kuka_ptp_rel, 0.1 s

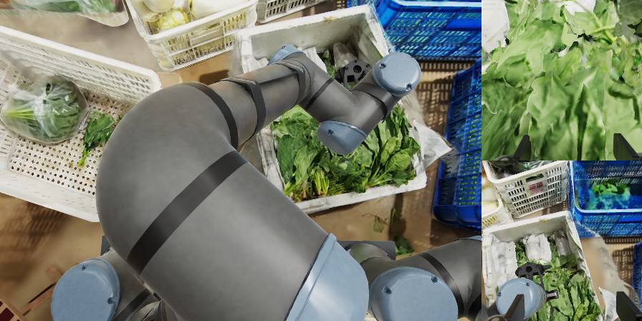R joints -72 -54 -112 -77 81 16, 378 -337 771, 47 -1 -88, -1 -100 1, 88. L joints -132 -128 -98 -44 90 -50, 385 -248 310, 0 0 -100, 14 -99 0, 79. Camera 155 9 1092, 16 1 -99, 2 -100 -1

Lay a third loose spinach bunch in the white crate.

L: GRIP(78.2)
